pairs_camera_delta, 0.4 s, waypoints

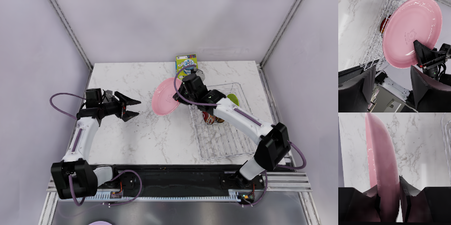R 37 -77 888, -35 -31 88, 85 30 44, 16. L -150 -23 868, 72 -21 67, 22 -84 -50, 57. Camera 955, -3 -49 -87

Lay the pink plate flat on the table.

R: position x=-17 y=-9 z=-13 rotation rx=+2.7 ry=-4.7 rz=+2.0 grip=-16 | L: position x=+0 y=-1 z=+0 rotation rx=+0.1 ry=+0.0 rz=+0.3 grip=-1
